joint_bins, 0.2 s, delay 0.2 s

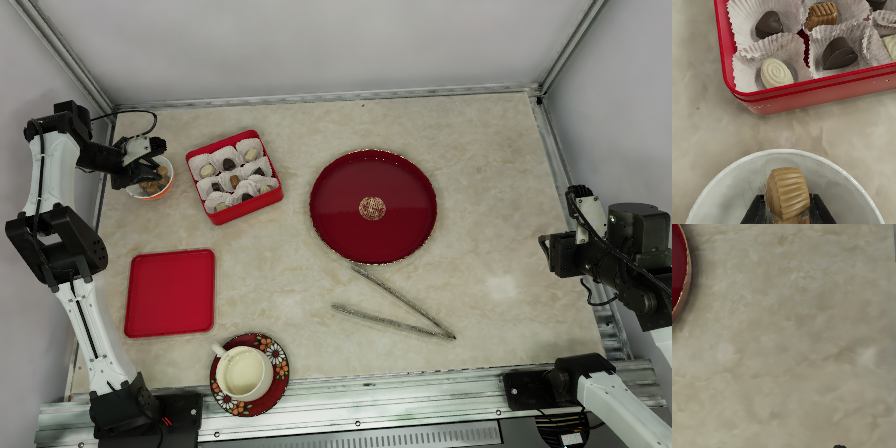R joints 4 50 51 -52 -1 0, 245 -377 207, 62 6 -78, 9 -100 -1, 43. L joints 14 151 142 -80 37 93, 516 423 69, 16 -58 -80, -98 -20 -5, 21. Camera -10 37 927, 40 -2 -92, -6 -100 0

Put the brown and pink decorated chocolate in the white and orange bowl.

128 128 128 128 128 128 123 128 128 127 129 128 128 49
